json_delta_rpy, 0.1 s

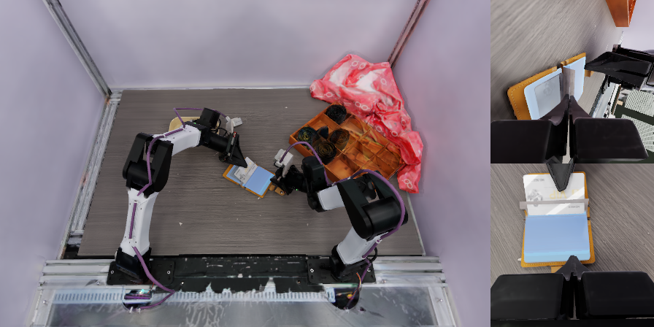R 307 -114 22, 50 75 -43, 83 -56 0, 0. L 363 -13 39, -13 -87 -48, -28 -44 86, 0. Camera -158 -29 966, 49 1 -87, -1 -100 -2

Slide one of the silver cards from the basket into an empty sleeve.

{"left": {"position": {"x": 0.0, "y": 0.1, "z": 0.3}}}
